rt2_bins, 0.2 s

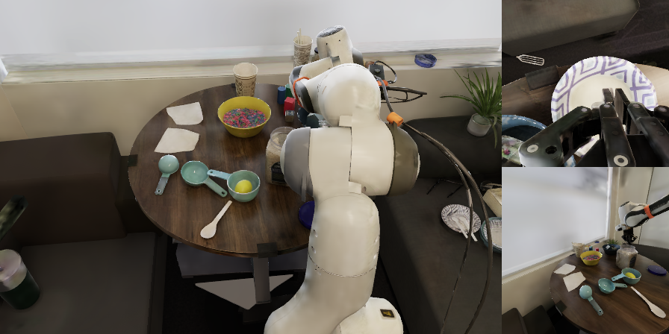R 597 -211 98, -9 -37 -92, -98 21 1, 10. Camera -306 171 897, 70 -4 -71, -6 -100 0

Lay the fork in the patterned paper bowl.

0 129 128 119 128 128 128 255
